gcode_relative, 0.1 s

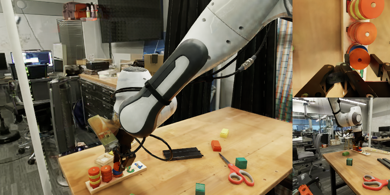R 622 113 58, 24 4 -97, 96 -18 23, 35. Camera 123 459 447, 70 -67 -25, -70 -71 -2

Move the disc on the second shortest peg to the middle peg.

G91 G1 X0.4 Y0.3 Z0.3 A0.0 B0.0 C0.0 S0.0
